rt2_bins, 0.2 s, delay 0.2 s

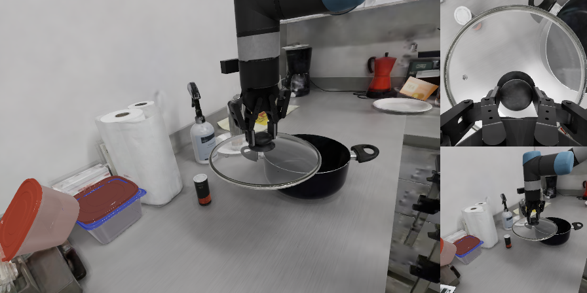R 533 156 238, 0 0 -100, -46 -89 -1, 43. Camera 318 522 430, 61 -65 -45, -77 -63 -13

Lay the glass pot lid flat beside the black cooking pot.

0 121 156 96 128 128 141 246
